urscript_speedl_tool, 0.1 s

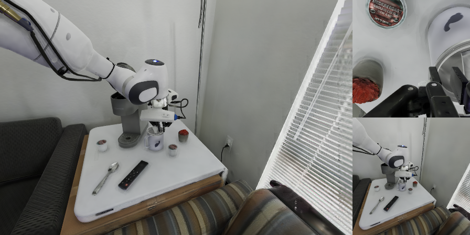R -61 381 623, 4 96 27, -100 1 10, 20. Camera 500, 2 45 89, 100 -3 0

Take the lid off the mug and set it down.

speedl(in_tool([0.004, -0.002, 0.002, 0.00, 0.00, 0.00]), a=5)
rq_move(199)
